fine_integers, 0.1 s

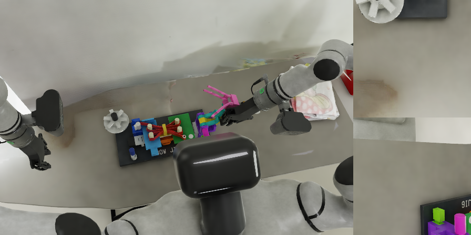R 298 -130 116, 13 49 -86, -2 87 49, 13. L 278 363 132, 0 0 -100, -100 -2 0, 32. Camera -61 85 870, 47 -9 -88, -20 -98 0
29767,-13015,11600,227,29098,7590,1340,27814,36323,13156,22438,-21981,-51,3212

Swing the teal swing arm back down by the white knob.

29752,-13118,11565,274,29103,7627,0,27823,36315,13163,22434,-21970,-37,3191
